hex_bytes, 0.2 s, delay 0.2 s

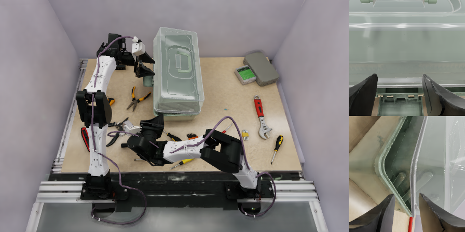R -66 820 439, 0 16 99, 27 -95 16, 33. L -99 756 679, 97 23 6, 4 8 -100, 64. Camera 972, 0 88 48, 100 0 0

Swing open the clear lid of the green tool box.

7D782A86A80F7F07D3A6980A8007FD80080080075D
